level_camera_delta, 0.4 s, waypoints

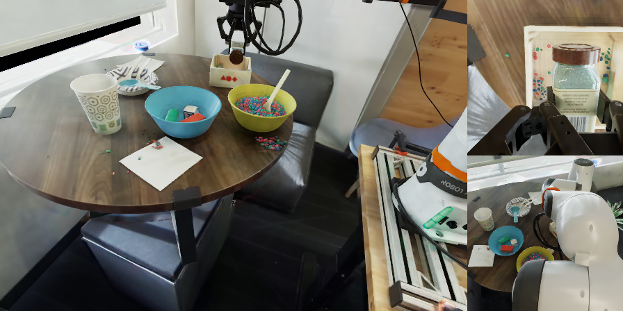R 33 258 824, 1 100 -1, -100 1 2, 43. Camera 359, 6 65 76, 100 -9 0

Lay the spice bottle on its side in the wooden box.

R500530500501500501460
